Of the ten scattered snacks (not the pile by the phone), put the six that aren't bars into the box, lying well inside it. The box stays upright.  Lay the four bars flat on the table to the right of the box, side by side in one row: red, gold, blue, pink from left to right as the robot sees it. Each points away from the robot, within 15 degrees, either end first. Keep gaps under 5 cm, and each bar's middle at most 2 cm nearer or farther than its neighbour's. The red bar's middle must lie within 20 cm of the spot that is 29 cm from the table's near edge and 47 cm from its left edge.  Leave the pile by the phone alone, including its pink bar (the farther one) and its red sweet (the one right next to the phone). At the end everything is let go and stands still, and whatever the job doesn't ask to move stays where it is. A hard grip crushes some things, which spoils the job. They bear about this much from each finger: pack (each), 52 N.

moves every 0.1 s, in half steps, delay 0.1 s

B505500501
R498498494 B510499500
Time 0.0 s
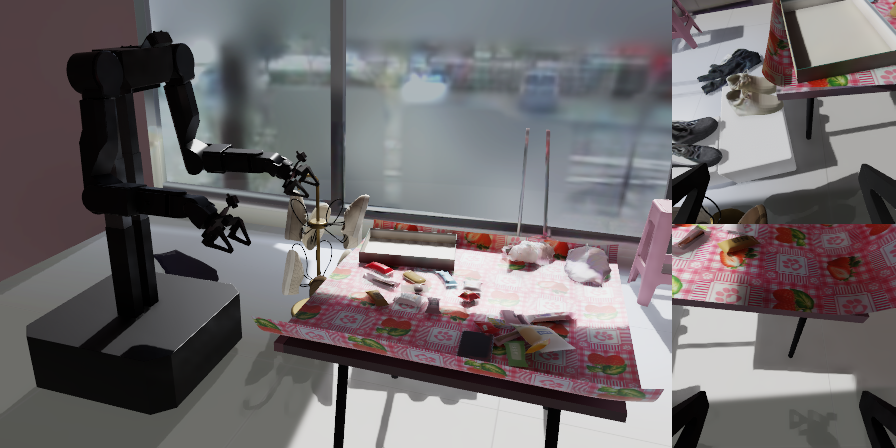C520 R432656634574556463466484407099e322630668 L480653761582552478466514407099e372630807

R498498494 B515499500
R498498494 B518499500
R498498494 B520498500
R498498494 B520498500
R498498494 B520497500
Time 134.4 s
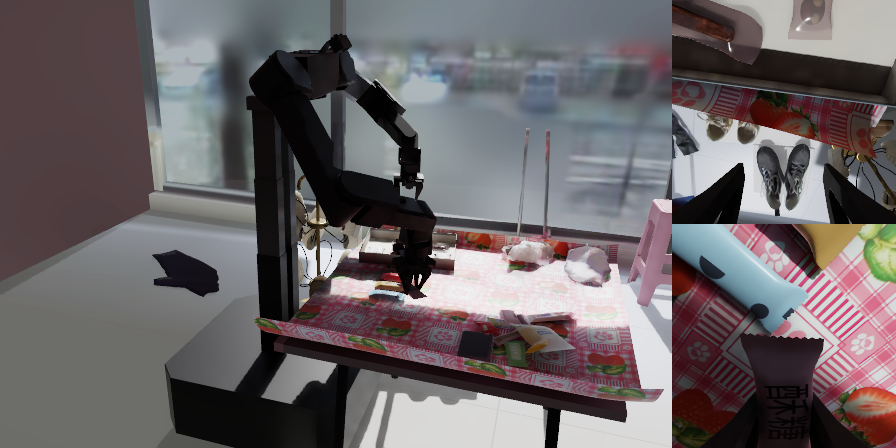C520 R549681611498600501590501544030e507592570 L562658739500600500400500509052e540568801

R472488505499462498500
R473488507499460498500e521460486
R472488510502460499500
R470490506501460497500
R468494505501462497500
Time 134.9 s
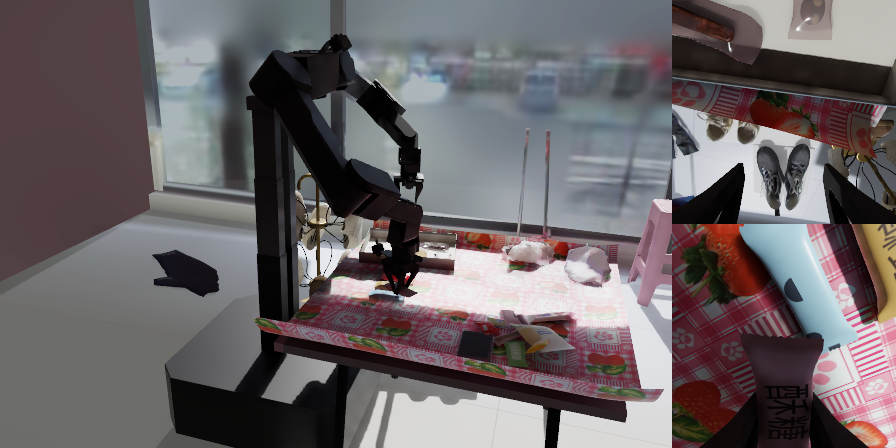C520 R542681612499600500570501571030e511585567 L562658739500600500400500509052e540568801

R462496507500462500500
R467498507502462499500
R471498508502462499500
R470504504501464502500
R472510505503464501500
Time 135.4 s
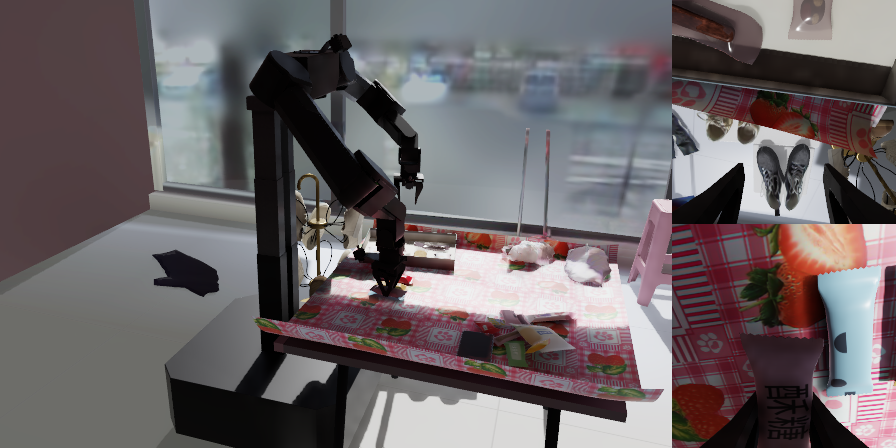C520 R533683613499600500542501591030e514581567 L562658739500600500400500509052e540568801

R483516506502478499500
R491518505500494500500
R499518509e489522506
R499518511e487526505
R492516513
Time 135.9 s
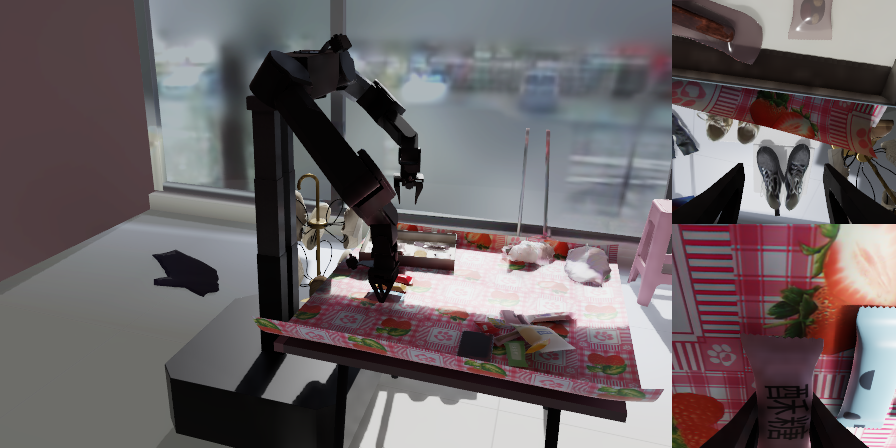C520 R530687612499600499533501594030e515581568 L562658739500600500400500509052e540568801

R498512507
R505512507
R501516510
R500512513
R501506510
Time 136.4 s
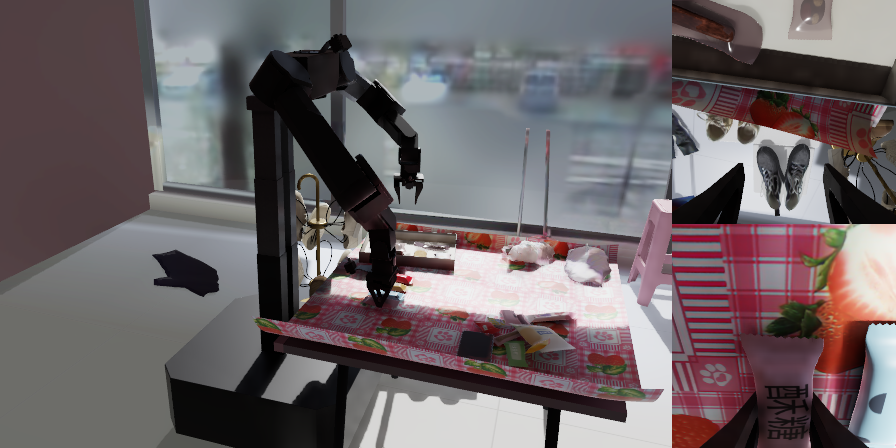C520 R530690611499600499534502594030e514584569 L562658739500600500400500509052e540568801

R501502510
R501500510
R500500513
R500500513
R499500511
R502498506
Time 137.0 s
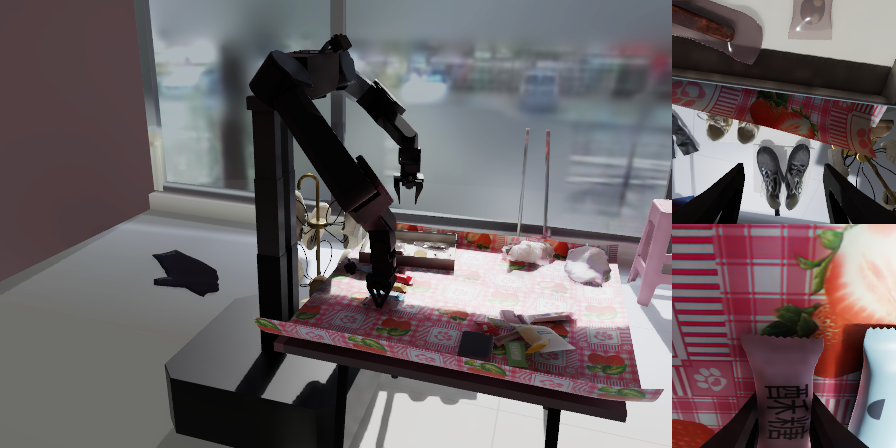C520 R530691612499600499534501594030e514584569 L562658739500600500400500509052e540568801

hold
hold
hold
R501500502500498500514
R501500502500498500514
R498500501500500500510
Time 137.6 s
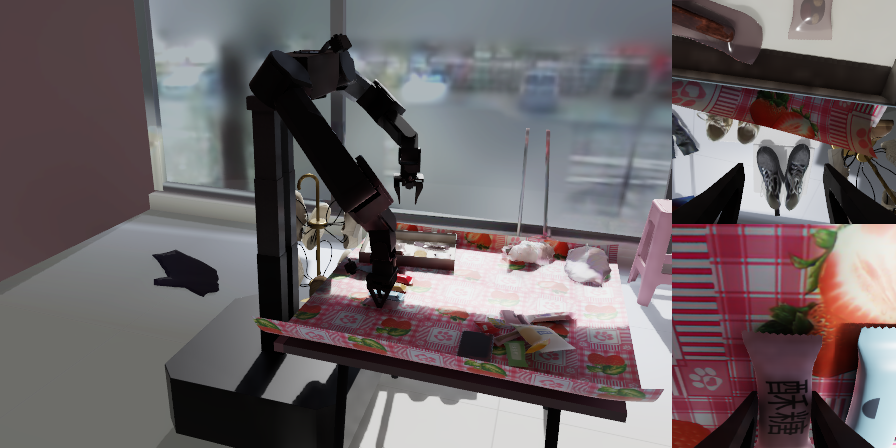C520 R530691613499600500533501594042e514584569 L562658739500600500400500509052e540568801

hold
R497500497
R497500497
hold
R499482498
R499464498
R502442506
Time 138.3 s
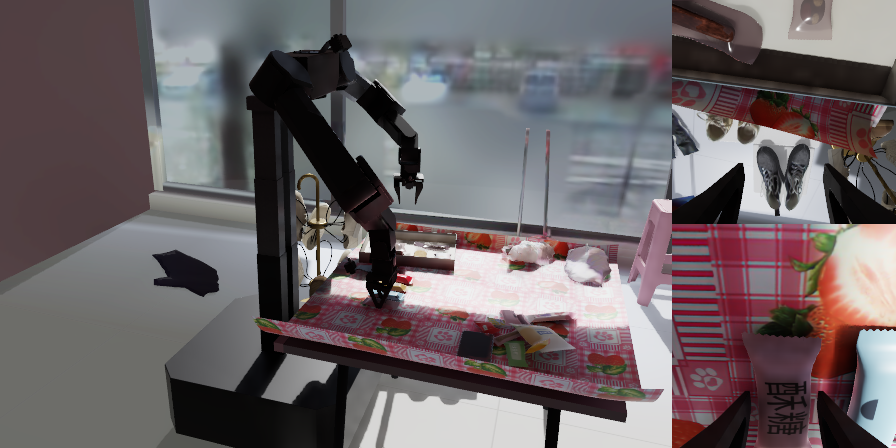C520 R528689614497600499533501595043e514583568 L562658739500600500400500509052e540568801

R514428497
R516422499
R511422502
R508426504
R509428501
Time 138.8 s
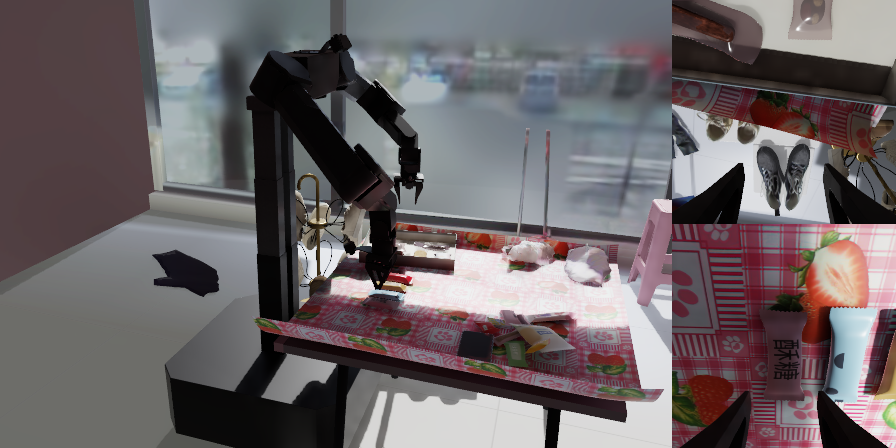C520 R529673613498600499533502594043e514575564 L562658739500600500400500509052e540568801

R509438501
R509446501
R507466502
R506482500
R505490496
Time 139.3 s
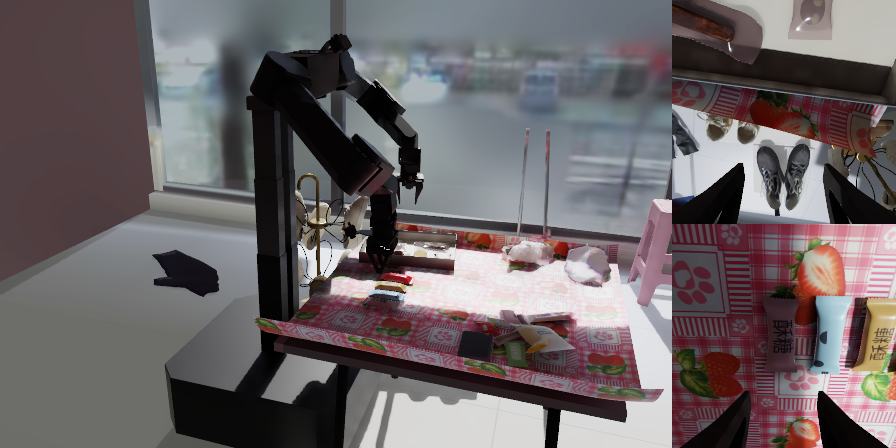C520 R529664614498600500533501595043e513570561 L562658739500600500400500509052e540568801

R505492496
R505492496
R507492495
R505494496
hold
hold
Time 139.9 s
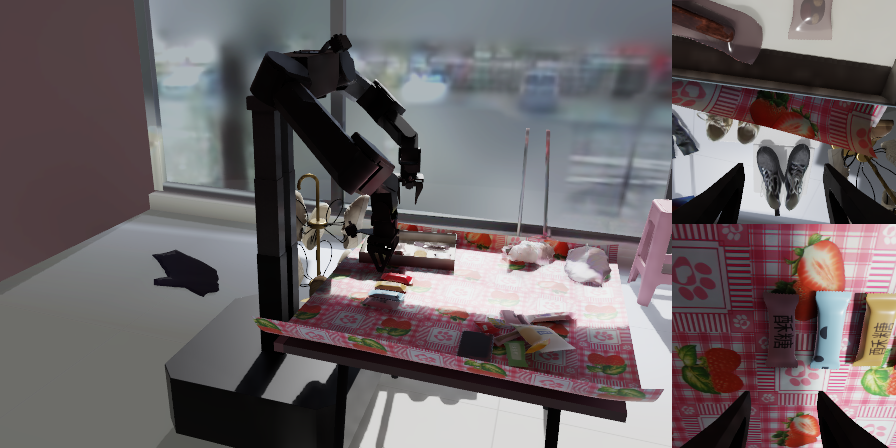C520 R530663613499600500533500594043e513569560 L562658739500600500400500509052e540568801

hold
hold
hold
hold
hold
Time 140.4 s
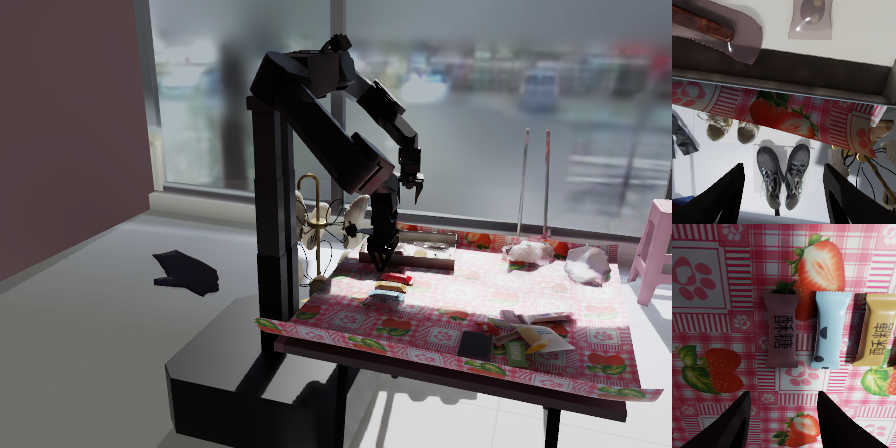C520 R530663613499600500533500594043e513569560 L562658739500600500400500509052e540568801

hold
hold
hold
hold
hold
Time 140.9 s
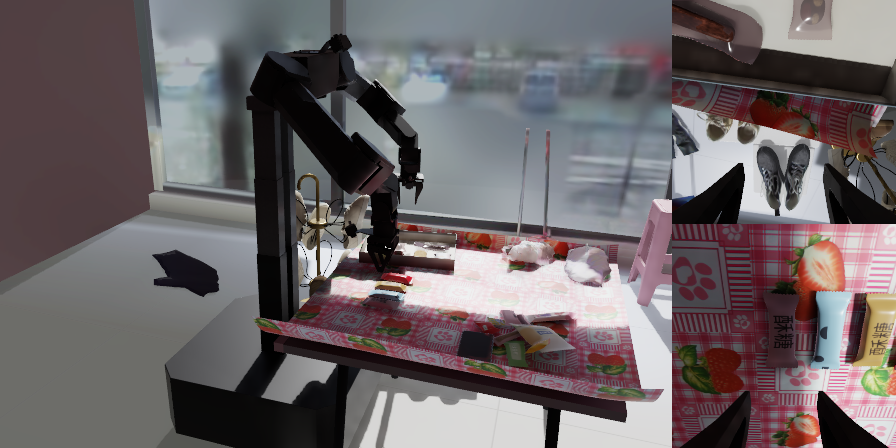C520 R530663613499600500533500594043e513569560 L562658739500600500400500509052e540568801

hold
hold
hold
hold
hold
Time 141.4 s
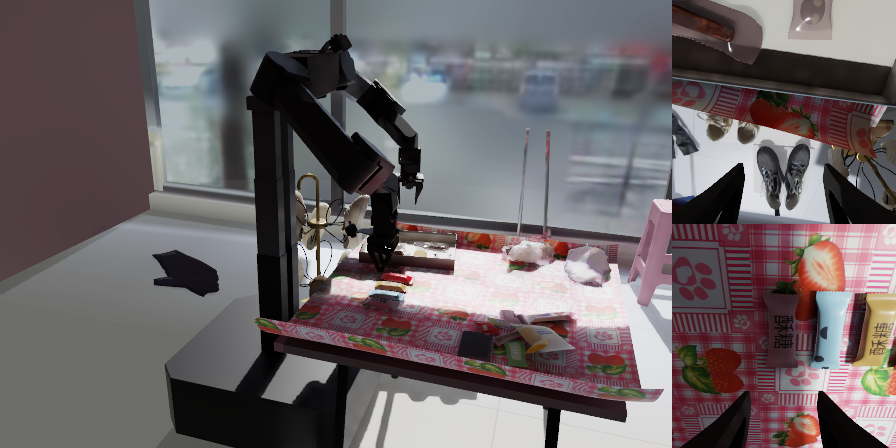C520 R530663613499600500533500594043e513569560 L562658739500600500400500509052e540568801

done
